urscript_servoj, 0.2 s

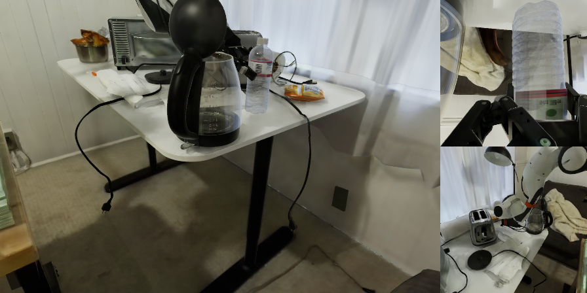R joints 15 39 -15 -107 -71 121 139, 630 -184 117, 12 -89 -44, 99 14 -3, 59. Camera 117 -645 273, 57 67 -47, 77 -63 3
servoj([0.2608, 0.6726, -0.2626, -1.8737, -1.2379, 2.1095, 2.4190])
rq_move(83)

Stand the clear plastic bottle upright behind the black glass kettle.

servoj([0.2508, 0.6916, -0.2739, -1.8494, -1.2541, 2.1312, 2.4434])
rq_move(197)
